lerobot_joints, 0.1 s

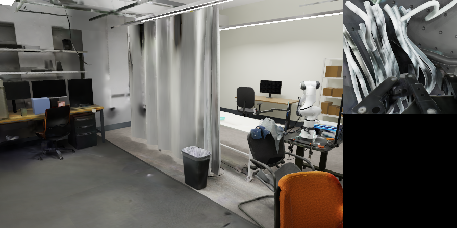R joints -121 9 -29 -167 23 164 -7, 254 114 30, -17 -5 -98, -24 97 -1, 34. Camera -3102 -1090 967, 62 75 -22, 77 -64 0
{"j1.pos": -121.5, "j2.pos": 8.6, "j3.pos": -28.6, "j4.pos": -167.0, "j5.pos": 23.3, "j6.pos": 164.0, "j7.pos": -6.8, "grip.pos": 39}

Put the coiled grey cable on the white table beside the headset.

{"j1.pos": -121.5, "j2.pos": 8.6, "j3.pos": -28.5, "j4.pos": -167.0, "j5.pos": 23.6, "j6.pos": 164.0, "j7.pos": -7.0, "grip.pos": 0}
